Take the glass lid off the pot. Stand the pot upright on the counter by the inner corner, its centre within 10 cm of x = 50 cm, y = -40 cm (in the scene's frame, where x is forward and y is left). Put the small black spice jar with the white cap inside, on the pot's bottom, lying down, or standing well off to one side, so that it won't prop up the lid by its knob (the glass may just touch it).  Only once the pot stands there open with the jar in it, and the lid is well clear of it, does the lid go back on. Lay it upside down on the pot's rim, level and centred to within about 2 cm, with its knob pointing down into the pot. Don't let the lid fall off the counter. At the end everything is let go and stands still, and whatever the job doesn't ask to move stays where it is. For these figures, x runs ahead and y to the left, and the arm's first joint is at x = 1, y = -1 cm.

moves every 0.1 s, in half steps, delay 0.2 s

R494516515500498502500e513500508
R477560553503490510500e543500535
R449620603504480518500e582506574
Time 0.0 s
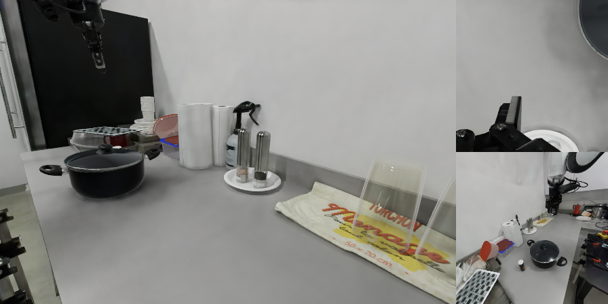C517 R414500416518598495457512589088e344410316

R419684641505474526500e612518619
R434656613503480524500e596518605
R423678611501482524500e592532625
R424666598501484522500e578542625
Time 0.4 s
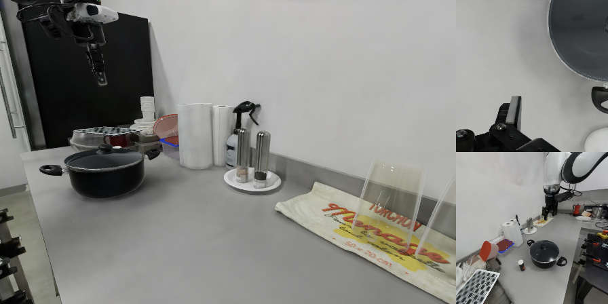C517 R406514427512599499447507585088e351410324

R432636583502488518500e560540607
R455588560502492512500e540530576
R483542538501498506500
R501506526
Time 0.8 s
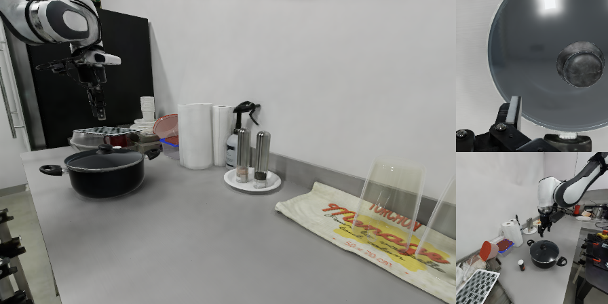C517 R395536438503600499440502580088e362414338

R506490519
R504488514
R501492510
R501494506
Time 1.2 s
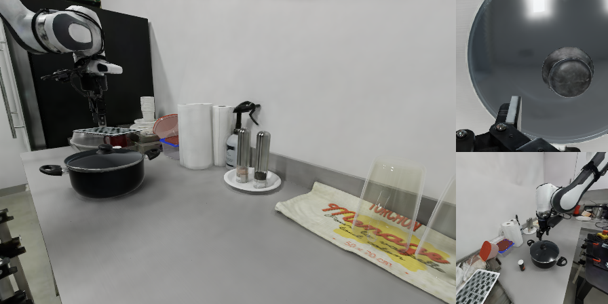C517 R393542442500600499438501579088e364416343

hold
hold
hold
hold
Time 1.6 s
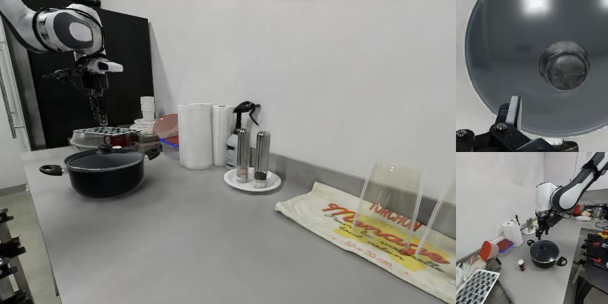C517 R393541443501600500439500579088e364416343

hold
hold
hold
hold
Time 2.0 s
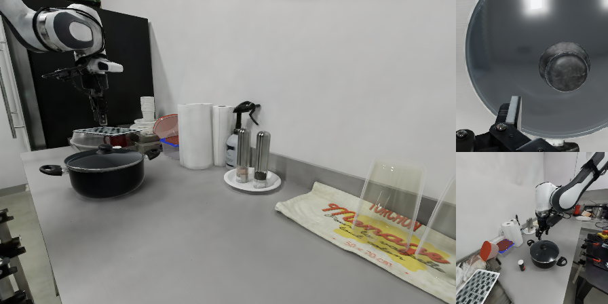C517 R393541443500600500439500579088e364416343

R498530500498500502500
R498558500495500505500
R498556502497500504500
R501564506497500504500
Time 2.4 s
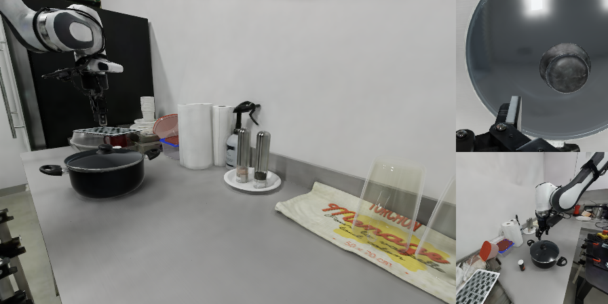C517 R393542442500600499439501579088e365417344

R503562512499500504500
R505558511499500504500
R506544513
R506538513
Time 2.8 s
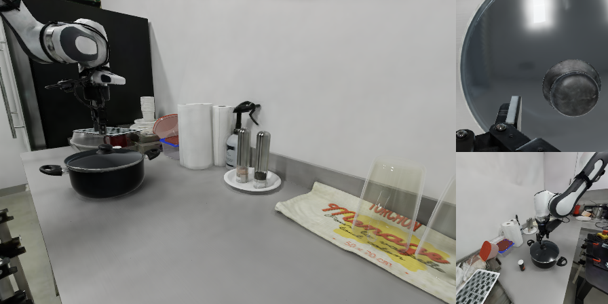C517 R392551441496600495440502580088e368420349

R506532513
R505528511504498498500
R505524509506498497500
R507522509505498495500
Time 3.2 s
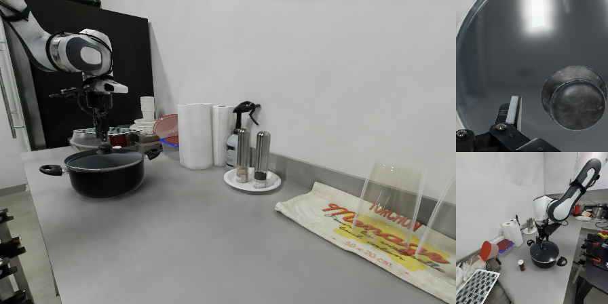C517 R392557442494600493440502580088e370422352

R507520509505498495500
R507520507503496496500
R507520505503496496500
R507520507503496496500
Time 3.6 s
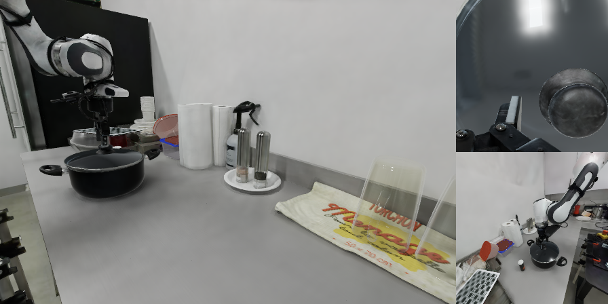C517 R392560442494600494440501580088e371424354

R509514507503498496500
R509510507503498494500
R509506507505498493460
R509502507505498493460
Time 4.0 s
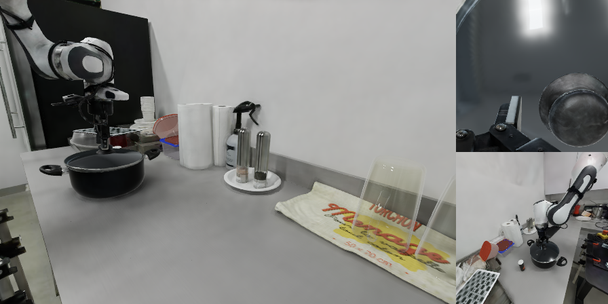C517 R392562442493600494440501580088e372424355

R509502507505498495460
R509502505503496496460
R506502503503498496460
R504502499502498498460
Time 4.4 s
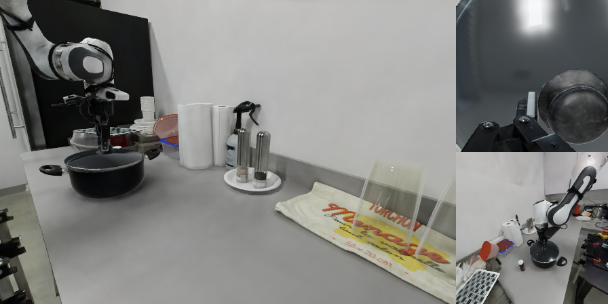C517 R392562443495600494440501580061e372425355

R500502498502500500460
R500502498502500500460
R500502498502500500460
hold
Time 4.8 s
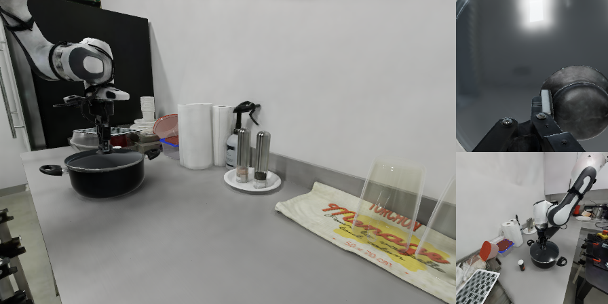C517 R393562443496600495439501580047e372425355

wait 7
R485466506502498500490
R472430516502496500490
R445424529502490498490
R423422542502486498490
R416430541502486498490
R414448541502484498490
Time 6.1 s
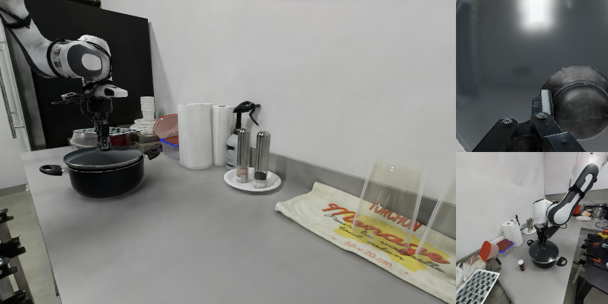C517 R390559445496600496437501578047e371424355

R420460540500484498490
R423468542500482498490
R444472533500488498490
R441478540500486500490
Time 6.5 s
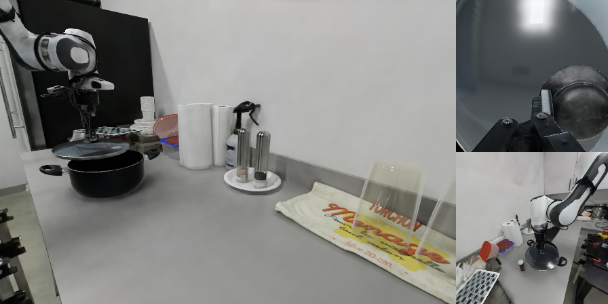C517 R376555452497600497431500572047e366423356

R437480542500486500490
R428482549500484500490
R441480542498488498490
R437480544498486498490
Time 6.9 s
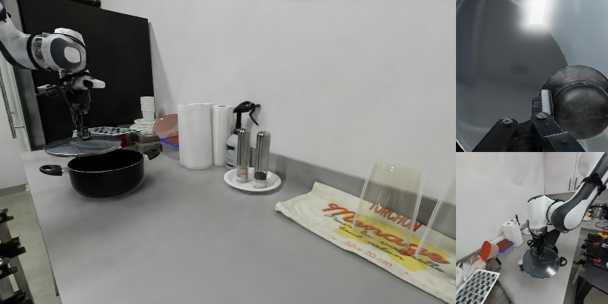C517 R368555456498600498427500568047e365424358

R434480549500486498490
R426478554500484500490
R439478546500488500490
R435480545500486500490
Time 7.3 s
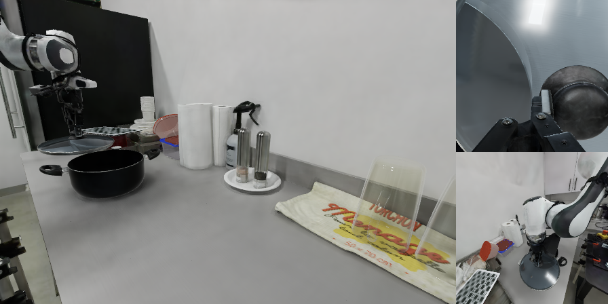C517 R356555462499600499421500561047e362427362

R433482547500486498490
R426484550500484498490
R418498537500484498490
R416512523500486500490
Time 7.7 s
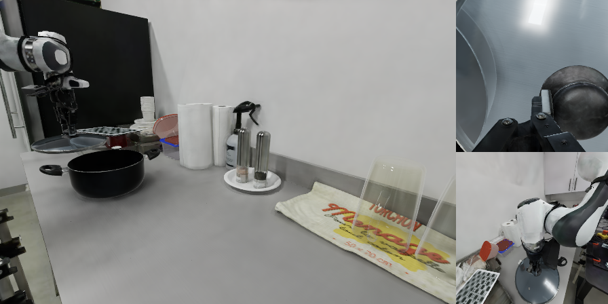C517 R348555467499600500417499556047e360429366

R439510512500490500490
R455522492500494500490
R467530480
R472538467
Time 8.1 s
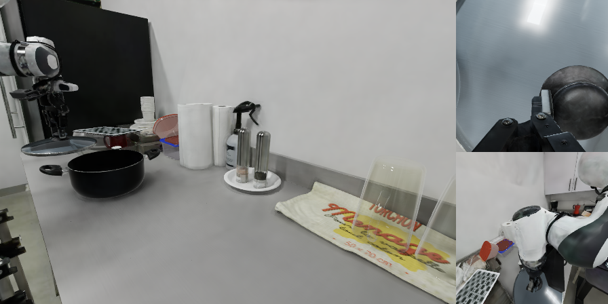C517 R335560469500600499413501549047e357433370

R472546453
R473548445
R474548441
R484528456
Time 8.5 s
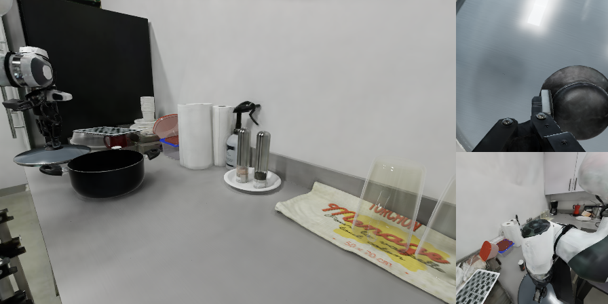C517 R330569464500600499413500549047e356435372

R490532467
R495538478
R496538486
R497536488
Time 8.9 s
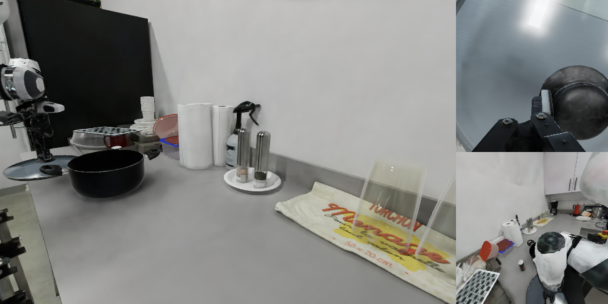C517 R327578456500600498412500548047e355436374

R495524495
R498510498
R499498504
R499492506
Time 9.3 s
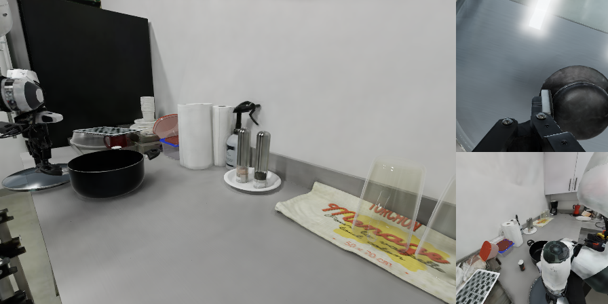C517 R326587453500600498413501548047e354439377

R499488506
R499490506
R499494504
R499496504
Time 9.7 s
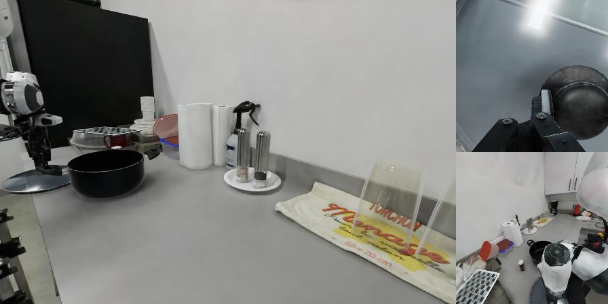C517 R326588453500600498413501548047e354440377

R499496504502500500521
R498496502502500500521
R498496502502500500521
R500496502502500500515
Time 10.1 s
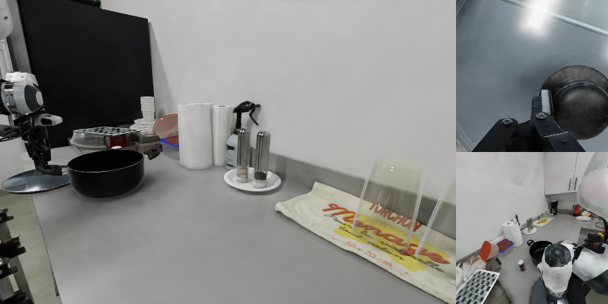C517 R326588453500600499413501548047e354440377

R502496500502500500505
R502496500
R502496498
R502498498
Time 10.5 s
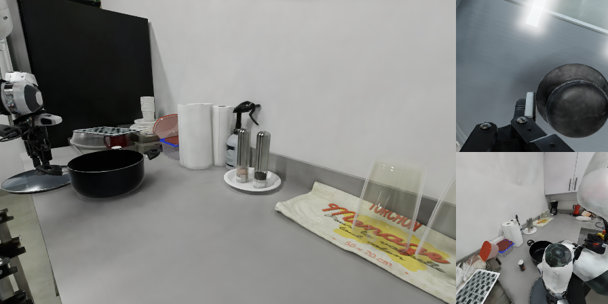C517 R325588454500600500412500548068e354440377

R501498496
R501496496
R502496498
R500496498
R502454500
R502412500
R518368496
R533340488
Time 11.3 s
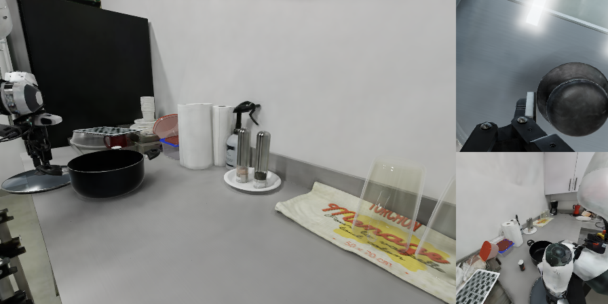C517 R326587454500600501412500548067e354439376

R534376482
R528422478494498503500
R511468474492496503500
R497498476493496505500
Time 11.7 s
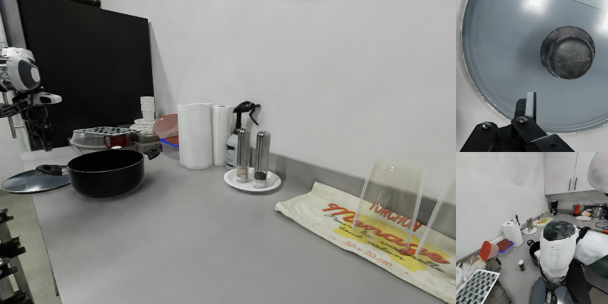C517 R329568456502600503413500550067e355430367

R492506483493496505500
R493504489493498505500
R495502495495498505500
hold
